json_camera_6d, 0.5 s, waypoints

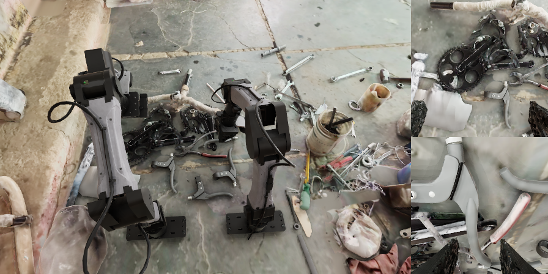R 60 -3 954, -24 62 74, 20 78 -59, 41. L -232 -78 716, -5 7 100, 100 -6 5, 94. Camera 880, 1 -53 -85
{"right": {"position": [0.060, -0.003, 0.954], "rotation": [0.950, -0.002, 0.312, 0.195, 0.783, -0.590], "gripper": 0.041}, "left": {"position": [-0.232, -0.078, 0.716], "rotation": [-0.062, -0.996, 0.070, 0.997, -0.058, 0.055], "gripper": 0.094}}

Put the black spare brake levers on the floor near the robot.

{"right": {"position": [0.060, 0.016, 0.995], "rotation": [0.976, -0.076, 0.205, 0.186, 0.780, -0.597], "gripper": 0.043}, "left": {"position": [-0.232, -0.078, 0.716], "rotation": [-0.062, -0.996, 0.069, 0.997, -0.058, 0.054], "gripper": 0.094}}
